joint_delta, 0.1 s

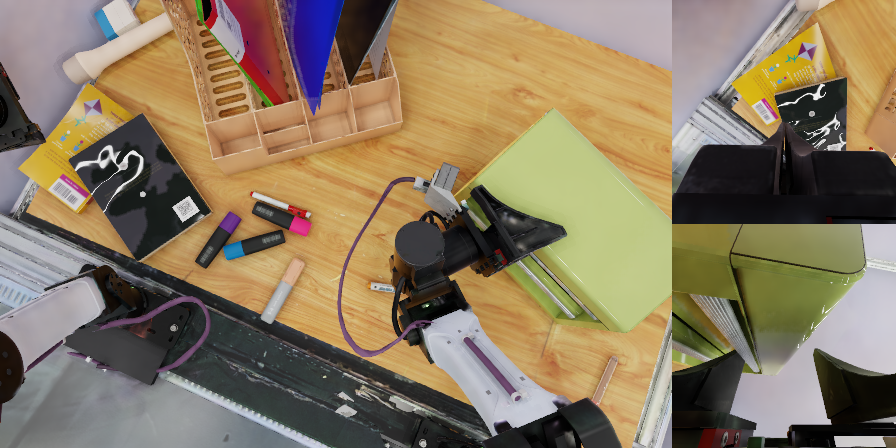R joints 45 105 40 47 85 -81, 336 -220 168, 77 -64 -3, 11 9 99, 89. L joints 45 72 61 -52 0 0, 192 492 153, 31 30 -90, 70 -71 0, 0. Camera 155 1 749, 15 6 -99, 40 -92 0

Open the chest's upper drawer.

R514508484801499293499
